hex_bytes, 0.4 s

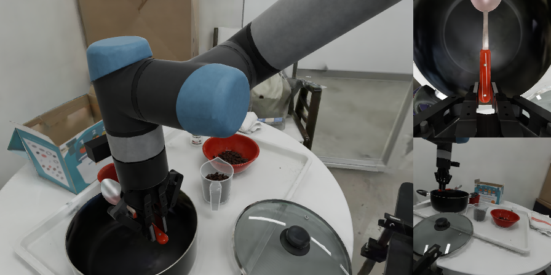R -87 397 333, 7 100 -6, 69 0 72, 16. Camera 544, 0 55 84, 100 0 0

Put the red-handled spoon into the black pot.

821807924800800800FFF
